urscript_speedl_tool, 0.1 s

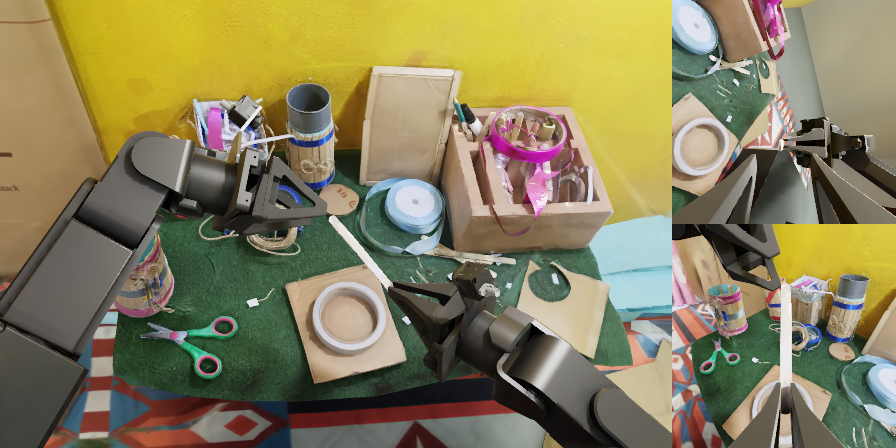R 105 579 284, -74 25 62, 65 2 76, 7. L 1 524 351, 92 38 0, 36 -88 -29, 41. Camera 738, 5 84 54, 100 -6 0

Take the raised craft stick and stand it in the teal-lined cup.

speedl(in_tool([0.000, 0.000, 0.000, 0.00, 0.00, 0.00]), a=5) # right
rq_move(255) # right
speedl(in_tool([0.000, -0.002, 0.033, 0.00, 0.00, 0.00]), a=5) # left
rq_move(149) # left
